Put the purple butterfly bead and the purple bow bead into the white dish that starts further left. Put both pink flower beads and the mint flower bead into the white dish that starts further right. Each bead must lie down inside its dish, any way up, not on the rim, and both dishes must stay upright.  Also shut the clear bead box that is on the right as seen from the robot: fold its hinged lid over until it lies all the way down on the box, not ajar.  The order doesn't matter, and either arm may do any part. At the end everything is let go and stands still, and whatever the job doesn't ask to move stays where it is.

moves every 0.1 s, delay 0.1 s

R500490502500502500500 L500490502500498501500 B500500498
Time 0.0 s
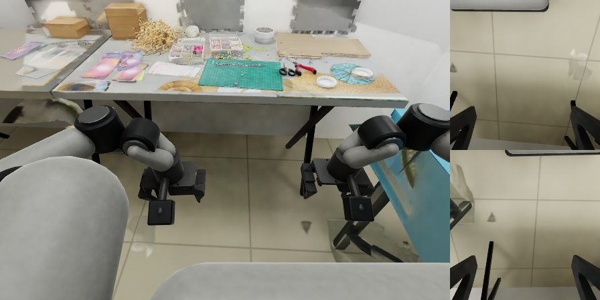C545 R560612320496600500400496502089e621555260 L475613318506600498400506500089e411556260

R501481505500504499500 L500482503500497501500
R502464510501506498500 L499464508501494503500e495460508
R503451513501507497500e504449510 L499452511501492504500e496449510
R504447514501508496500e502445509 L499446513502492504500
R505448515502508497500 L499450512502493504500
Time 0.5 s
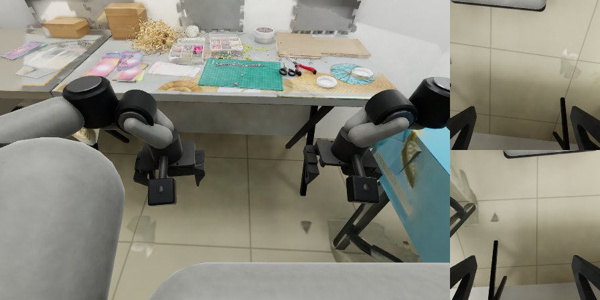C545 R559601322496600498400497508089e622546262 L475601320503600498400503492089e410545262

R506462513502507497500 L499466507501495503500
R504477507500505498500 L500478504501496502500e502473501
R503490504500503499500e498483500 L499490501e502480500
R502497502e499486499 L498494504
R503498503 L498499503
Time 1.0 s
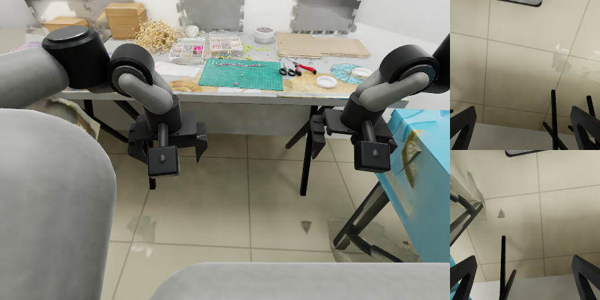C545 R559585325498600498401498516089e621533264 L475584323499600501401499485089e410532264

R505498504 L500502500
R504499503 L500502500
R504499503 L500502500
R503499502 L500502500
R502500501 L500502500
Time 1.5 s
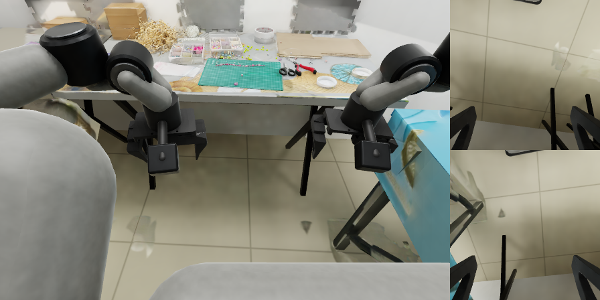C545 R559585325499600499401499517089e621532264 L475583324499600502401499484089e410531264

hold
hold
B505500500
B510499500
B515498500
B518498500
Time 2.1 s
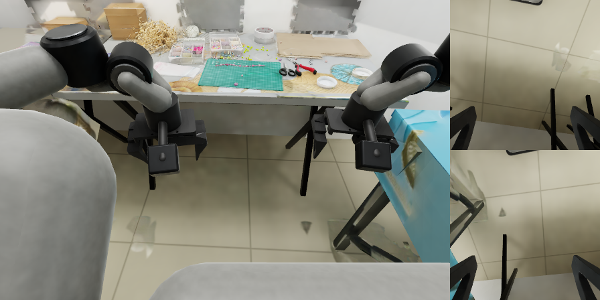C545 R560585326499600499401499517089e621531264 L475584324499600501401499484089e410531265

B519497500
B519497500
B519497500
B519497500
B519497500
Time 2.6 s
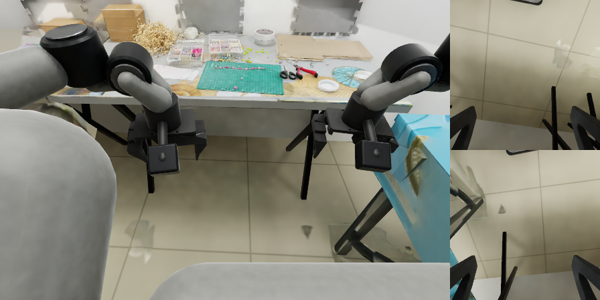C546 R561583327499600499402499518089e621530264 L476582326499600501401499484089e411530266

B519497500
B519497500
B519497500
B519497500
B519497500
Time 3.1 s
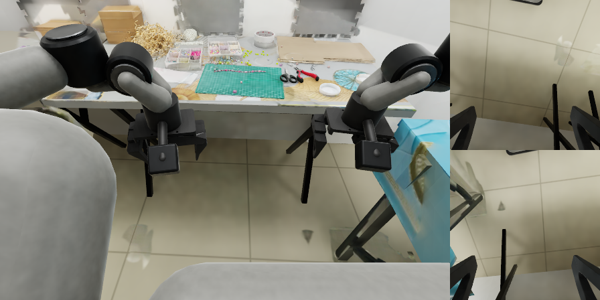C546 R556590328499600499401499517089e618536265 L472589326499600501401499484089e407537266

B519497500
B519497500
B519497500
B519498500
B519498500
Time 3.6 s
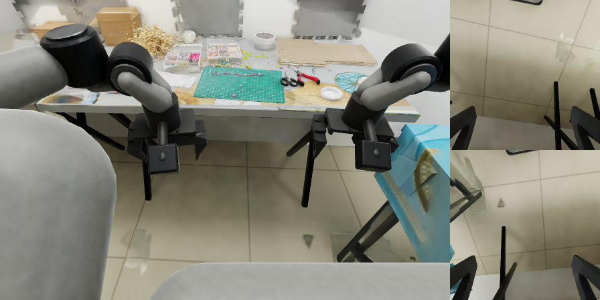C546 R560587327499600499401499516089e621534265 L475586324499600501401499483089e411534264

B519497500
B519497500
B519497500
B519497500
B519497500
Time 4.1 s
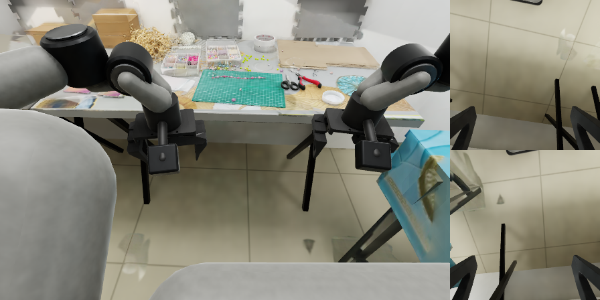C546 R561588329499600499401499517089e623535266 L477587327499600501401499484089e412535267

B519497500
B519497500
B519497500
B519497500
B519497500
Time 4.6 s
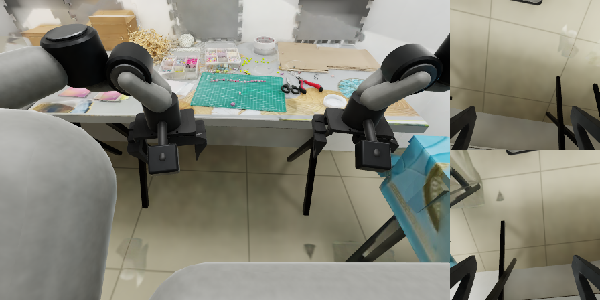C546 R560589328499600499401499517089e621535265 L475588325499600501401499484089e411535265

B519497500
B519497500
B519497500
B519497500
B519497500
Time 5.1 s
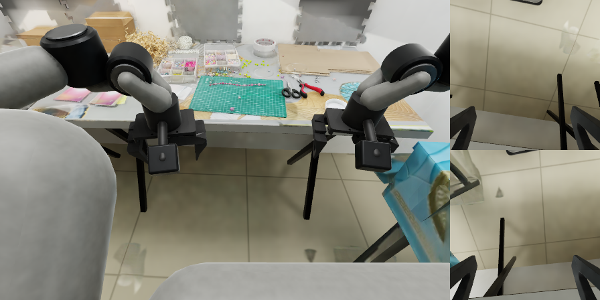C546 R559586328499600499402499517089e620532266 L474585326499600501401499484089e410533267

B519497500
B519497500
B519497500
B519498500
B519498500
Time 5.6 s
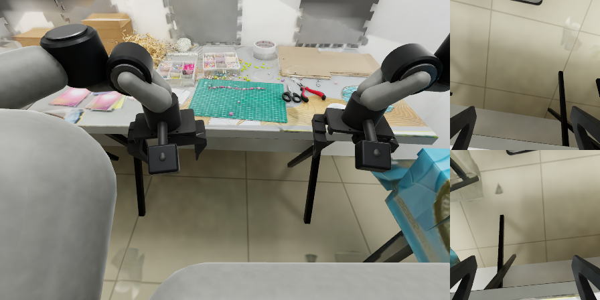C545 R559585330499600499401499517089e620531268 L474584328499600501401499484089e410531268

B519498500
B519497500
B519497500
B520497500
B520497500
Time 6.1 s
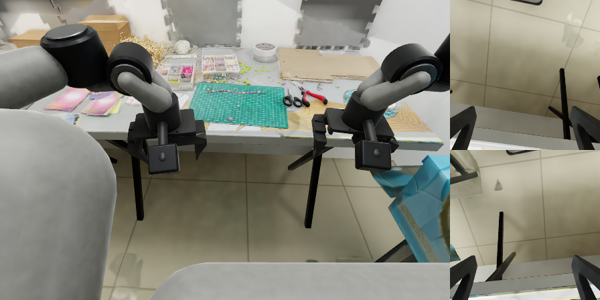C546 R561588328499600499401499517089e622534266 L476587326499600501401499483089e412534266

B520497500
B519497500
B519497500
B519497500
B519497500
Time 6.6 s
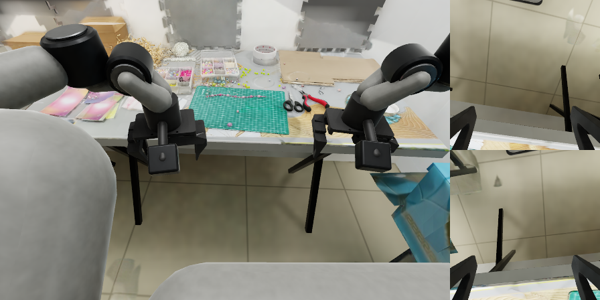C546 R560588326499600499401499516089e622535264 L475587324499600501401499483089e411535263

B519497500
B519497500
B519497500
B519497500
B519497500
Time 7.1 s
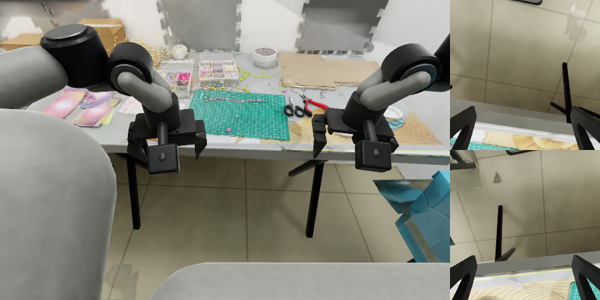C546 R559586329499600499401499517089e621533267 L475585326499600501401499483089e410533266

B519497500
B519497500
B519497500
B519497500
B519497500
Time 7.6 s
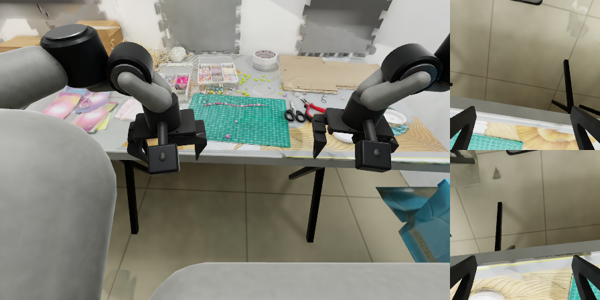C546 R559587327499600499401499516089e621534265 L474586324499600501401499483089e410534264

B519497500
B519497500
B519497500
B519497500
B519497500
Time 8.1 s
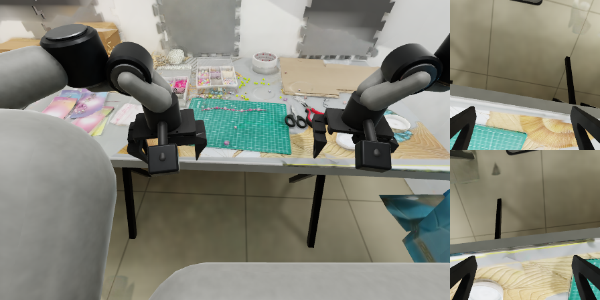C546 R559587326499600499401499516089e621534265 L475587323499600501402499482089e411534262

B519497500
B519497500
B519497500
B519498500
B519498500
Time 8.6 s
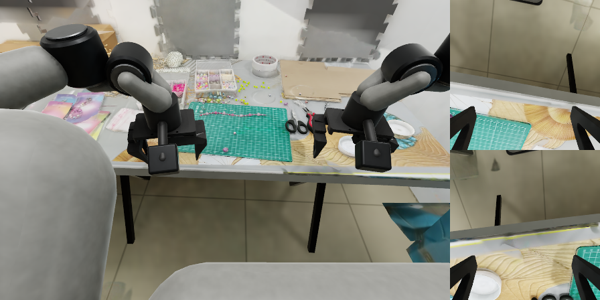C546 R561586326499600499402499518089e622533263 L476585324499600501401499484089e411533265

B519498500
B519497500
B519497500
B519497500
B519497500
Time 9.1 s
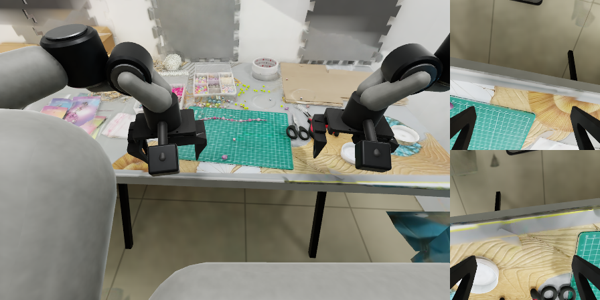C546 R560587331499600499401499516089e621533269 L475586328499600501401499483089e411533268

B519497500
B519497500
B519497500
B519497500
B519497500
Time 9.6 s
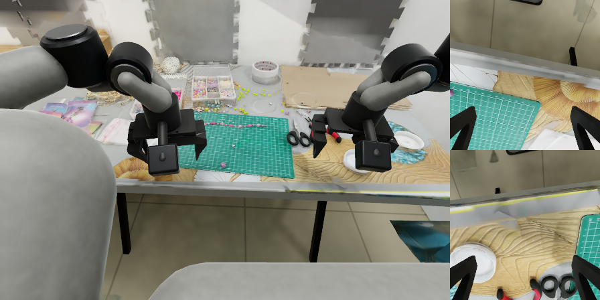C546 R559588328499600499402499518089e620534265 L474587326499600501401499484089e409535267

B519497500
B519497500
B519497500
B519497500
B519497500
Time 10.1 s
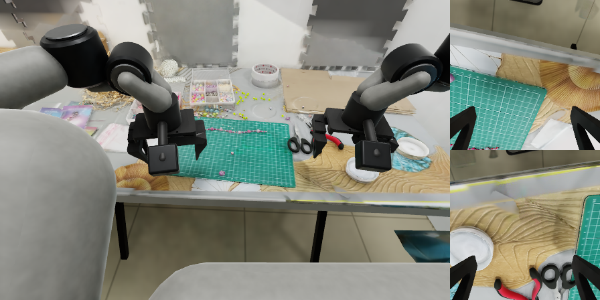C546 R555585329499600499401499517089e617531267 L471584327499600501401499483089e406532266

B519497500
B519497500
B519497500
B519497500
B519497500
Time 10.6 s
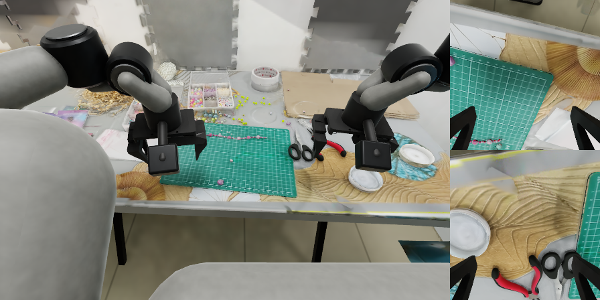C546 R558587330499600499401499517089e620534267 L474586327499600501401499483089e409534267

B519497500
B519497500
B519497500
B519497500
B519497500
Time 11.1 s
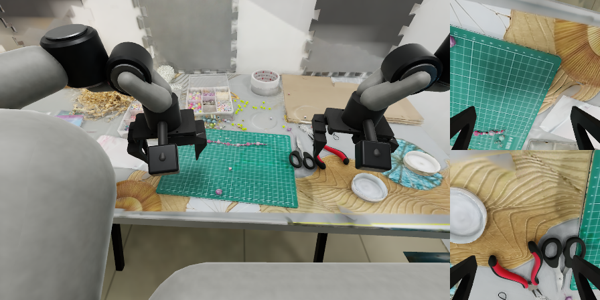C546 R560588329499600499401499516089e622535267 L475588326499600501401499483089e411535266

B519497500
B519498500
B519498500
B519497500
B519497500
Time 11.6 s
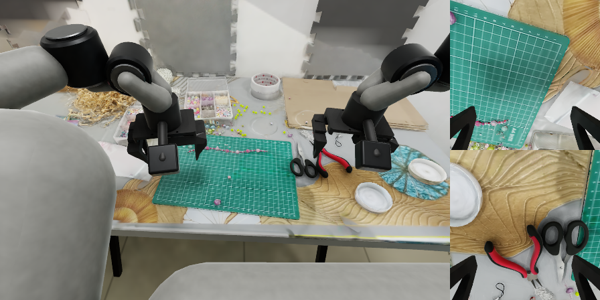C546 R562586329499600499401499517089e623533267 L477585327499600501401499483089e413533267

B519497500
B519497500
B519497500
B519497500
B519497500
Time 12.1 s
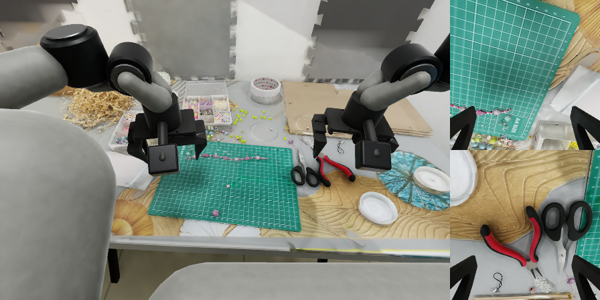C546 R555587328499600499401499516089e617533266 L470586326499600501401499483089e406533265

B519497500
B519497500
B519497500
B519497500
B519497500
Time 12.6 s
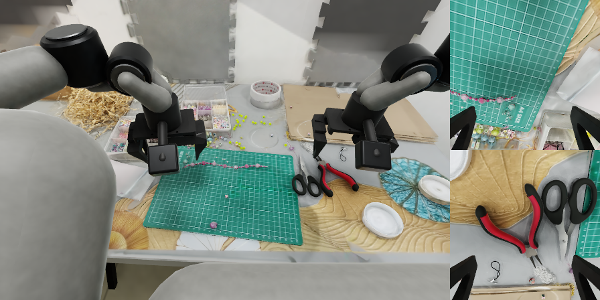C546 R561587328499600499401499516089e622534267 L476586326499600501401499483089e412534265

B519497500
B519497500
B519497500
B519497500
B519497500
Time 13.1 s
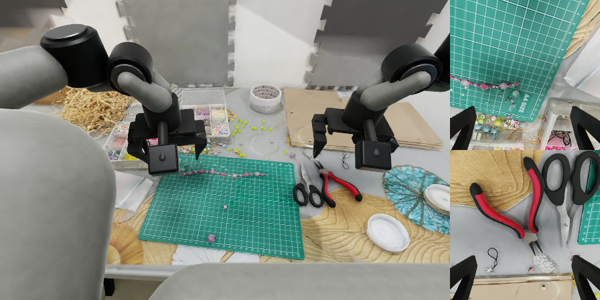C546 R556587329499600499401499517089e618534267 L472586327499600501401499483089e407534266

B515498500
B510499500
hold
hold
hold
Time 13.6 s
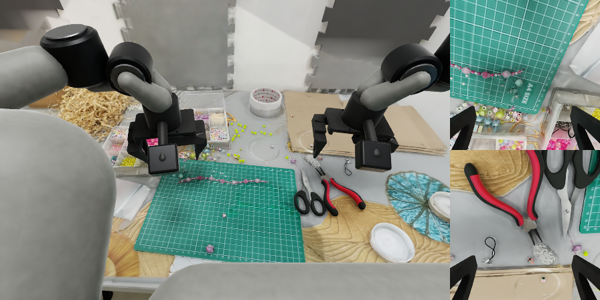C546 R559588328499600499401499517089e621535266 L474587325499600501401499483089e410534265

hold
hold
R500503508500505500460 L490500500500497500500
R499506515500510500460 L481500500500493500500
R499510524500517499460 L463499500500487501500
R497512527499520500465e492508515 L452499499499482500500
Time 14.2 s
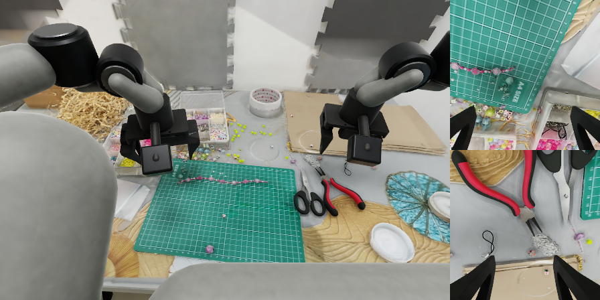C546 R558586332499600501404499527046e619534268 L468585325500600501403500477089e409526260

R497512522499516500481e492500513 L440498500499478502500
R498506519501510500495 L436498500499477502500
R498504512502504500500 L437498499500477501500
R498511504 L437496501501477501500
R499513499e498491501 L443495500500479501500e507487486
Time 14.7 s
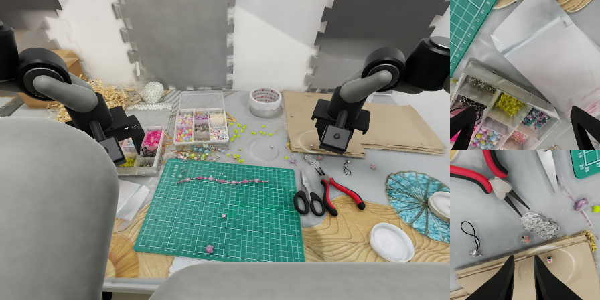C546 R557591341500600500411500545018e616537272 L440586324500600500418500442089e413504248

R499512499e497487501 L451496500500481501500e504494490
R501505503 L468495503501488501500
R502501505 L479496502501492500500
R500504501 L489497501500496500500
R500503499e499496500 L496499500
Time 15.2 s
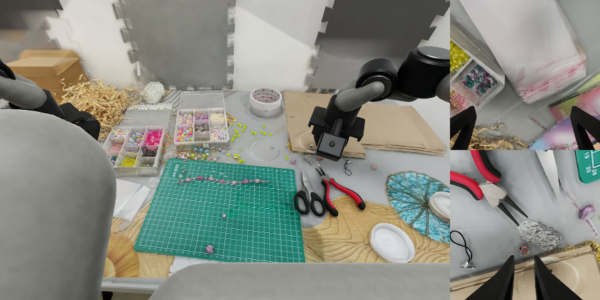C546 R557596341500600500411500545018e615535273 L421585324499600499435499424089e415500245

R500502499e499495500
hold
R501498503
R501500501
hold
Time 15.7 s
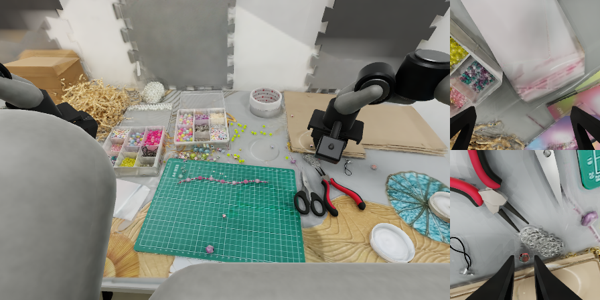C546 R557597340500600499411500545018e615534273 L421584324499600500435499424089e415500245

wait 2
R500503501
R501506502
R501508501
R500508499
R499508498e498494501
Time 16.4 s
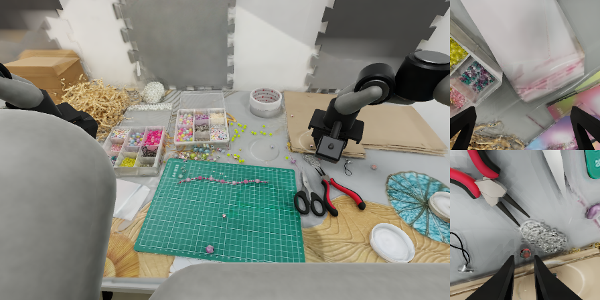C546 R558598342500600500411500546018e615535273 L421584324500600499435499424089e415500245

R499507498e498492501
R500503500500500500482
R500501500500500500482
R499502499499500501493
R499502498499500500493
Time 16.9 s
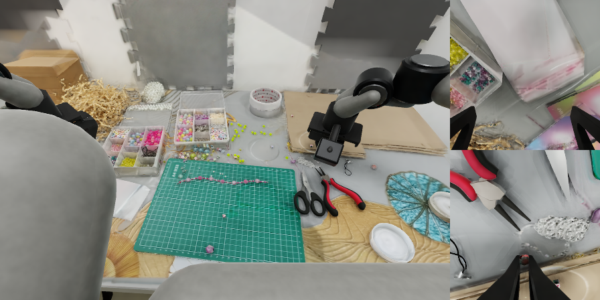C546 R558600342500600500411500546008e615533273 L421584324500600499435499424089e415500245

R499502498499500500493
R499497498
R498491498
R499485499
R501479500
R501481500
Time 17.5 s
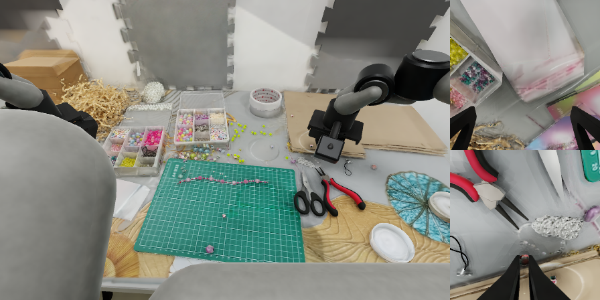C546 R557598341499600499411500546008e614532273 L421584324500600499435499424089e415500245

R501484501e498484498
R501491500e498488499
R502495501
R501497502
R501498501
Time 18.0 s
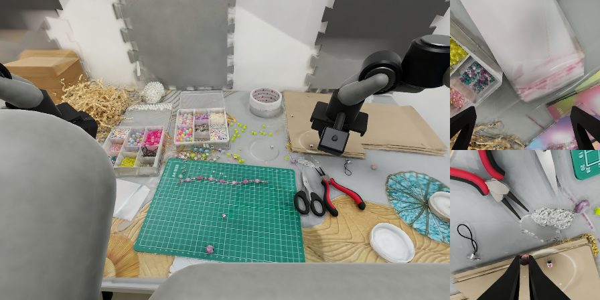C546 R557592341500600499411501546008e614527273 L421584324500600499435499424089e415500245

R501498501
R501498501
hold
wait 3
R502493499
R503485498
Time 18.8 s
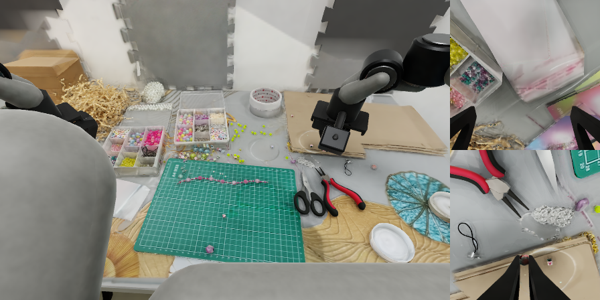C546 R557592341500600499411500546008e614526272 L421584324500600499435499424089e415500245

R510484495501502500493
R516486492501504499493
R527494484500506499493
R534498479500508500493
R545500473500511500493
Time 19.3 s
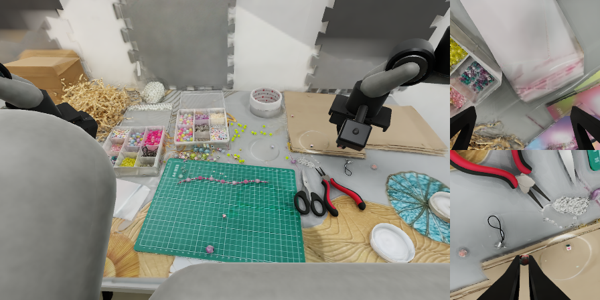C546 R566586337500600500415500552008e616519264 L421584324500600499435499424089e415500245

R550501469499512499493
R553501468499513499493
R552500468500512500493
R551500468500512500493
R552499469500513499493
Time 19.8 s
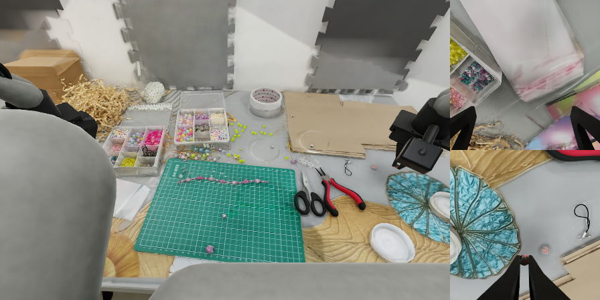C546 R590587323499600500427499568008e614505245 L421584324500600499435499424089e415500245

R550500472500512499493
R546500473500511499493
R534503479500508499493
R526505484499506499493
R513515491
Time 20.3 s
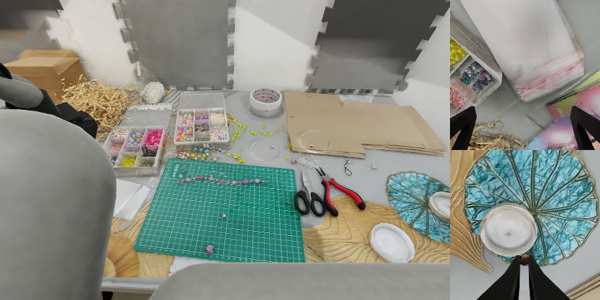C546 R611587311499600500440499580008e610497234 L421584324500600499435499424089e415500245

R507523494
R502526495
R500523499
R500518500
R499515499
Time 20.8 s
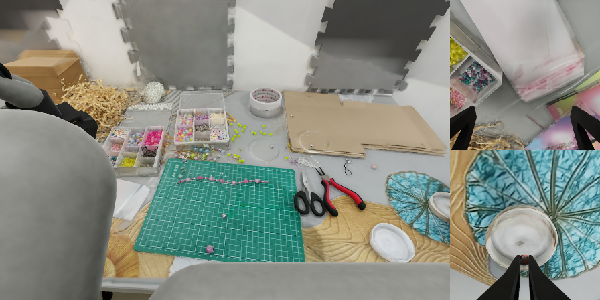C546 R614595309499600500441499581008e610499235 L421584324500600499435499424089e415500245

R500509500
R500505500
R500503500
R500503499
R500503499
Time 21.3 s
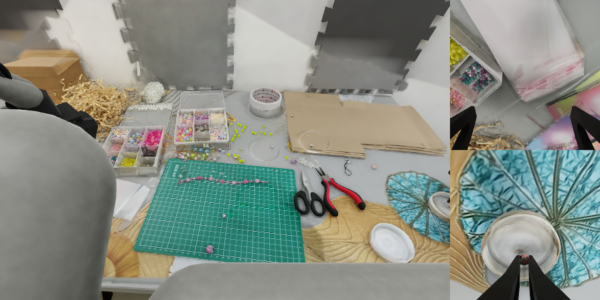C546 R613597309499600500441500581008e611500237 L421584324500600499435499424089e415500245

R499503499
hold
hold
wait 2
R500500500500501500514
R500500500500501500511
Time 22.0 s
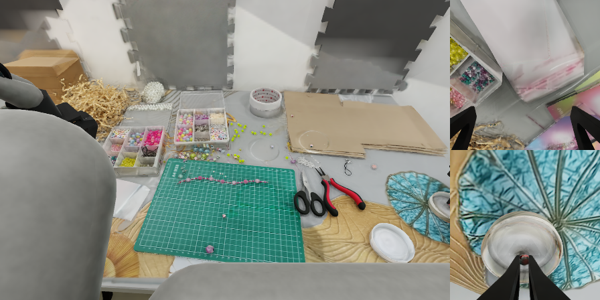C546 R614598309499600500442500581008e611500237 L421584324500600499435499424089e415500245

R500500500500500500509
hold
hold
hold
R500490500
R500481500
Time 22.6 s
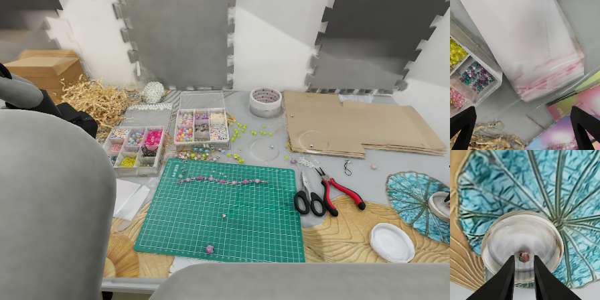C546 R614598309499600500442500581017e611500236 L421584324500600499435499424089e415500245

R498473502500501500505
R496468508501501499505
R487476513
R482485518501501500500
R471492527501504500500
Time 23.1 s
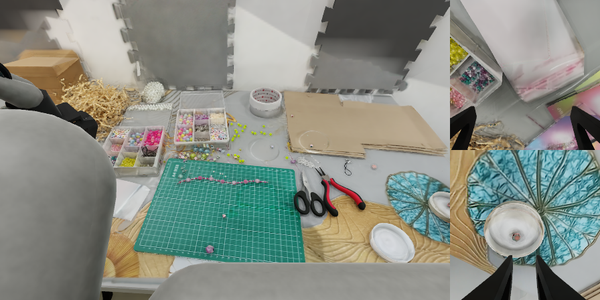C546 R611588312500600499443501582021e610498235 L421584324500600499435499424089e415500245

R463495535501504500500
R456496539500503501500
R457497539500504501500
R463499532500503501500
R470500524500502501500
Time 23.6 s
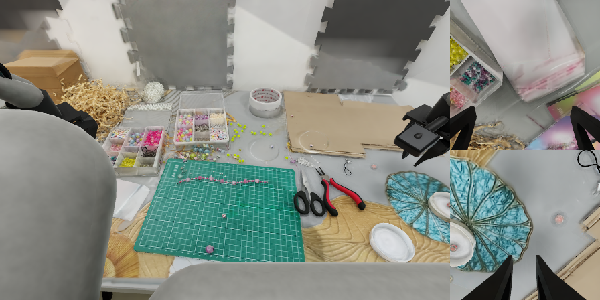C546 R596586327500600500451500587021e614505244 L421584324500600499435499424089e415500245

R481506515
R487513510
R494519504
R498521502
R501516500
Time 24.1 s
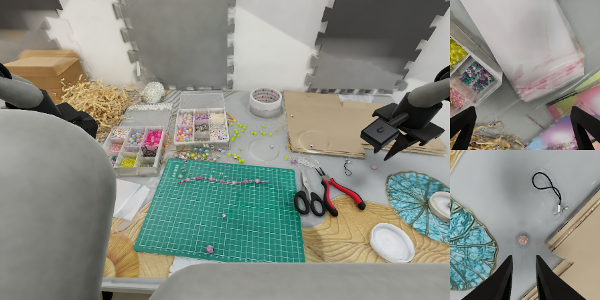C546 R586591334499600500452500588021e617512253 L421584324500600499435499424089e415500245

R500512500
R502508502
R501508502
R502506500
R501503501
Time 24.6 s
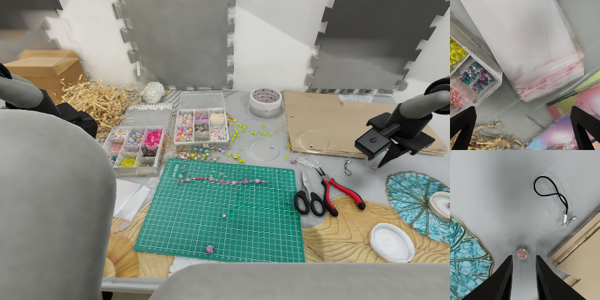C546 R586596334499600499452500587021e617514255 L421584324500600499435499424089e415500245

R502500501
R502500501
R502500501
R502500501
R502500501
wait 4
R501503500
R502506499
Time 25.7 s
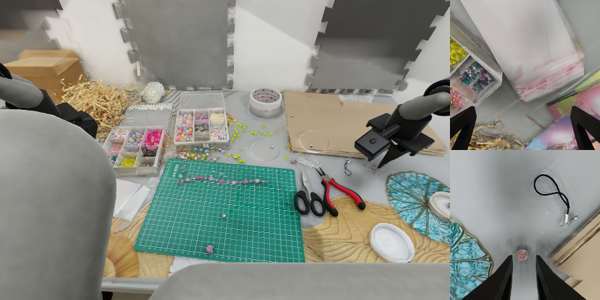C546 R586597334499600500452500588021e617514255 L421584324500600499435499424089e415500245

R501508498
R500509498
R500507499
R499505500
R498502500500500500479
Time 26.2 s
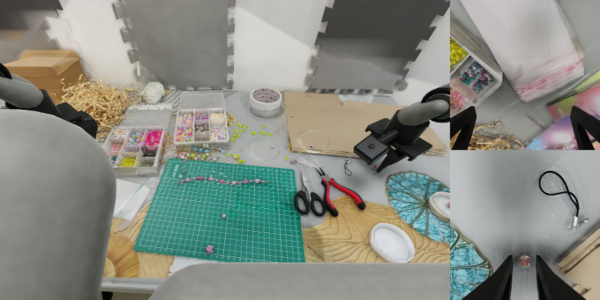C546 R587600334499600500452500588021e617515255 L421584324500600499435499424089e415500245

R499502500500500500479
R498502500500500501490
R498501499500500501493
R498500497500500501493
R498500497499500500493
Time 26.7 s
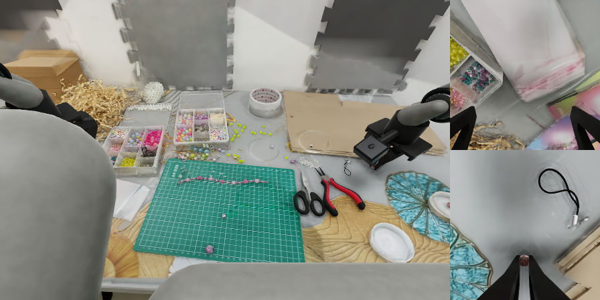C546 R587600334500600500452499588008e617515255 L421584324500600499435499424089e415500245

R499495498
R498490498
R498484498
R497479499
R498480500
